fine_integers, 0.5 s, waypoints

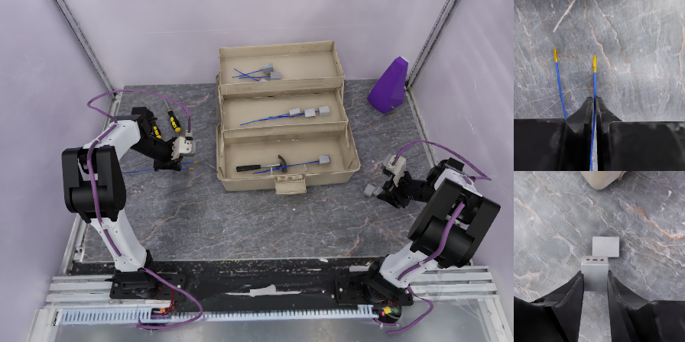R 277 -361 58, 46 63 -63, 84 -54 7, 24. L 357 262 60, 8 -58 -81, -100 -5 -6, 1. Camera -166 -18 943, 50 3 -86, 2 -100 -2
27738,-36145,5823,-22241,-12581,-11162,2373,35690,26214,5978,19251,-18612,6775,140

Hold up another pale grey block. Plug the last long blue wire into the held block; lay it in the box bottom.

27620,-36246,6985,-22344,-12708,-11118,0,35703,26213,5996,19268,-18616,6799,0
